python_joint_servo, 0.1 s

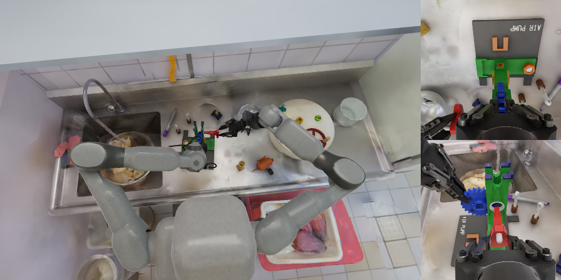R joints 38 25 -78 97 59 -21 -52, 487 -113 235, 10 70 -70, 99 -14 0, 32. L joints -50 -67 81 -120 21 3 70, 434 -6 239, 48 -7 -88, 14 99 0, 12. Camera 75 -44 1285, 34 -2 -94, -10 -100 -2
right.servo_j([0.661, 0.443, -1.359, 1.700, 1.027, -0.362, -0.907])
right.gripper.move(0.032)
left.servo_j([-0.881, -1.166, 1.422, -2.102, 0.361, 0.053, 1.223])
left.gripper.move(0.012)

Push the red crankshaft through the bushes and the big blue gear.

right.gripper.move(0.000)
left.servo_j([-0.907, -1.177, 1.446, -2.087, 0.359, 0.062, 1.203])
left.gripper.move(0.000)
